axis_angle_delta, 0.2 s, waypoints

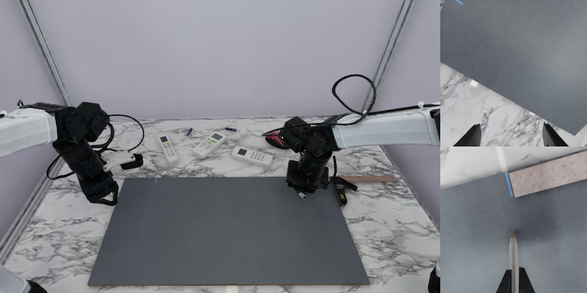R 319 -197 53, 21 0 -98, -27 -96 -6, 7. L 271 302 123, 9 -14 -99, -86 -51 -1, 55. Camera -186 36 656, 76 -2 -65, -3 -100 -1

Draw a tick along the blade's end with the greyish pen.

right position: 0.7 3.8 2.7; rotation: -0.10 -0.97 0.24 16.5; gripper: 0.0
left position: 0.0 0.0 0.0; rotation: -0.06 0.45 0.89 0.1; gripper: 5.6
